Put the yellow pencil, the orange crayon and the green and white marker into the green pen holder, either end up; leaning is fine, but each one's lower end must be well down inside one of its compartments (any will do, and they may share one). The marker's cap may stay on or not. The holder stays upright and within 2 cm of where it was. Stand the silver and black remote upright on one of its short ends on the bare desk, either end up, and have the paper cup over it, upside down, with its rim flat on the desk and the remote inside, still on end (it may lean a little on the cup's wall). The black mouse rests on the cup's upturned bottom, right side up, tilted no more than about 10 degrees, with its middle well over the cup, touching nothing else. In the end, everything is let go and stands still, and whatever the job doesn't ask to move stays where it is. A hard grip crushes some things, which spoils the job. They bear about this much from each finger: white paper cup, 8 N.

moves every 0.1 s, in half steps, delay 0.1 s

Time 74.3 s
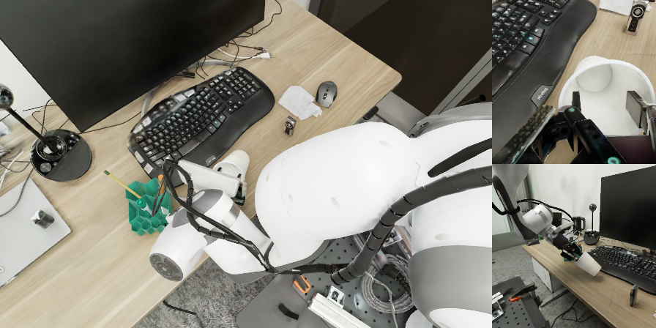C564 R492691336528556578594499466052e553564268

R481526511498500502492
R479520513498500502492
R479520513498500502494
R481520511
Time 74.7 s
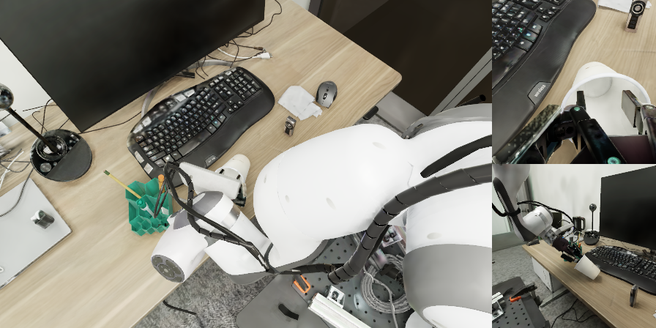C564 R492692336528556578594499466043e552565268

R480532499498500502462
R500500500500500500462
R500500500500500500465
R502492500500500500475
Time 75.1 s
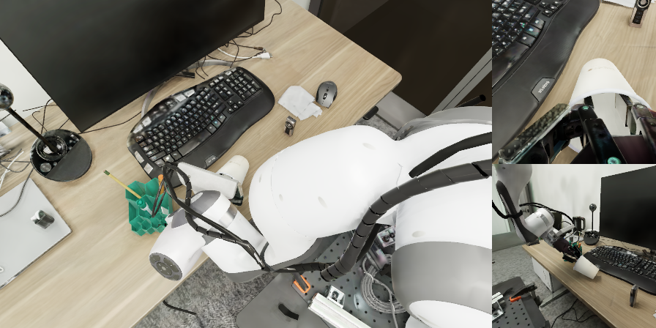C564 R491694336528557577594499466025e551567269

R500490500500500500486
R502492500
R502492498
R499504490
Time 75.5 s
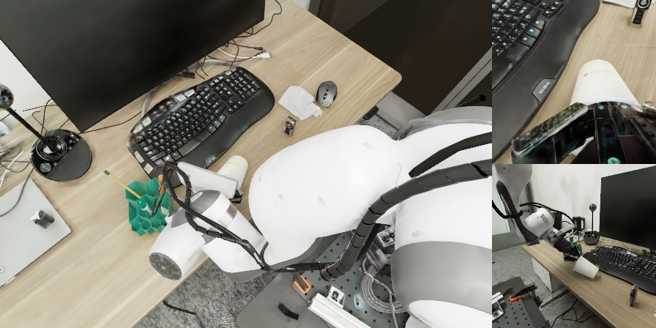C564 R490694337528557577594500466006e551567269

R495514480
R490526469
R489536463
R485540459
R485538457
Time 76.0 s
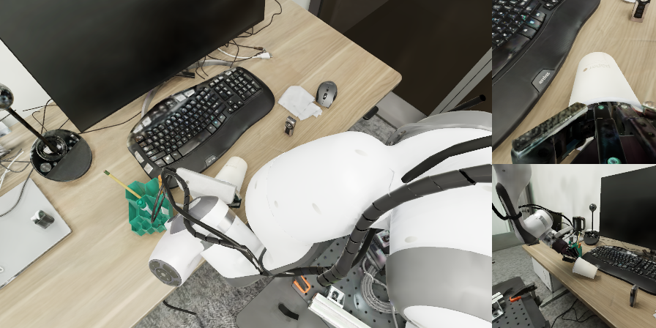C564 R489697333527557577594499467006e549568268

R482524449
R478512438
R477496430
R477486424502506500495
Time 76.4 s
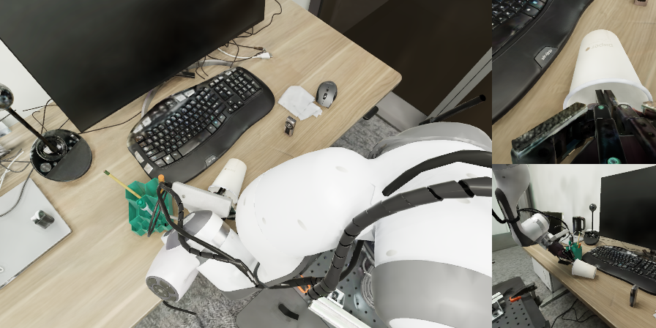C564 R486701327526558577595500469006e546571267

R485456433502512502514
R492428445502518502500
R506426472501540510540
R514430495501560516540
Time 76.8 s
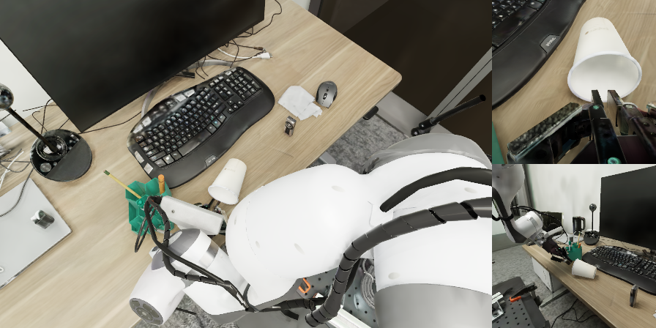C564 R482698318528558576593501465018e545571264

R521444510498574522540
R523460516498582524540
R523472518498586526540
R521482518496588524537
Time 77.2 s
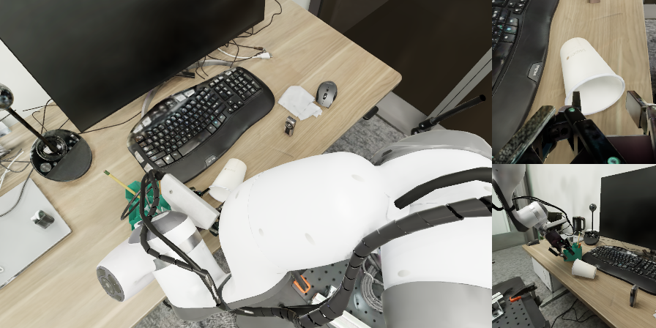C564 R484689320545563564576511436056e546570264

R517488517496590524527
R513490515496590522518
R511490513499592520508
R509488511499592518500
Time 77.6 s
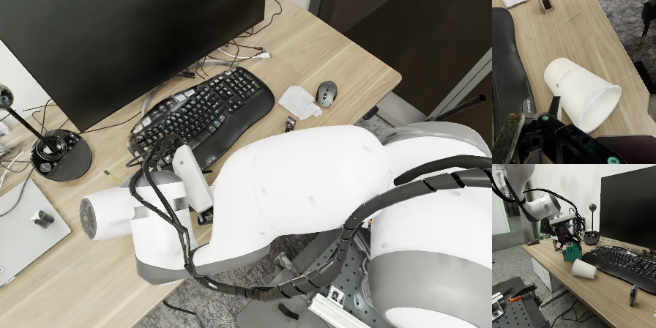C564 R487685324558571541540519410089e546573269

R507486509497592516500
R505484508497592516500
R505484508497592514500
R505482508495592514500
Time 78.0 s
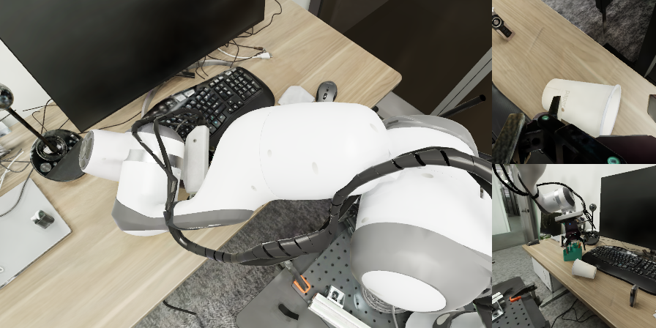C564 R489683328562577514495521402088e547578275

R505484508493592512500
R503486510493592512500
R503488512491592509500
R503492512489590509500
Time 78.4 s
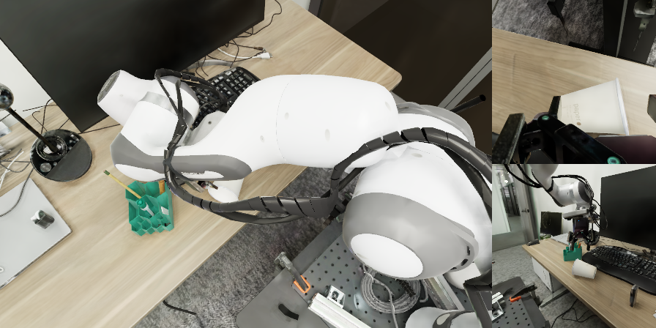C564 R491680332555583487452518414088e549582283

R505494512487590507500
R505496512485590507500
R505496514483590507500
R503496514483590507500
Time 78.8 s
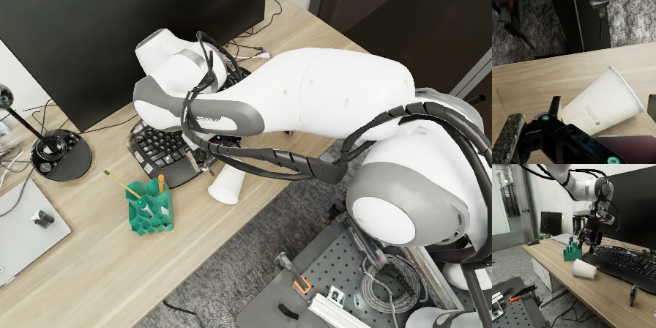C564 R492680336538585462418511444088e555585290

R501498518481590507500
R501500518481590509500
R503502516477588508500e554468526
R507500513475588508500e557458518
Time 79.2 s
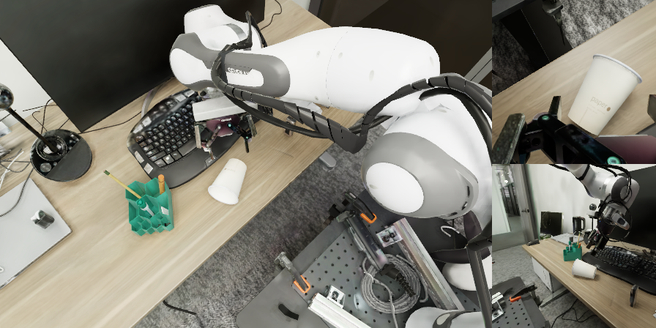C564 R493681342511583445401503485088e563585297

R510506505475580506500
R510510497478574504500
R507534480482552503500
R503556464488532499500
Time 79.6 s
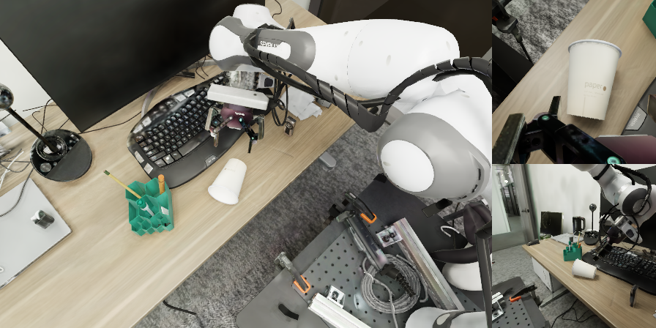C564 R494685348483577438403498524088e569584301

R499542458490516497500
R495522460492510497500
R492502467494506498500
R492490475496506500500
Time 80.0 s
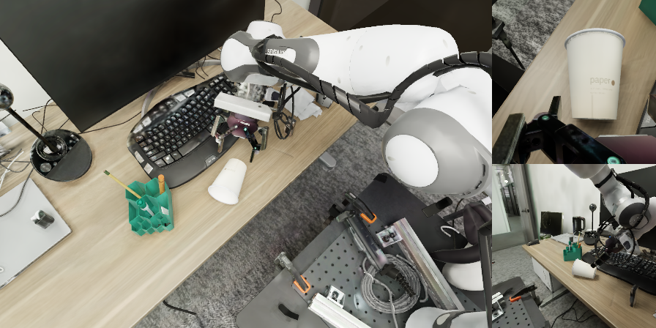C564 R495693346478575438405499532088e571584302

R492488477496504500500
R494486475494504500500
R496486478
R499488482
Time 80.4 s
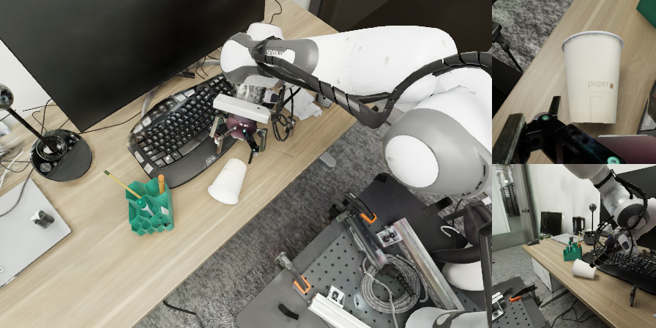C564 R494693345477574437406499533088e571584302

R501490490
R502494494
R502498498
hold
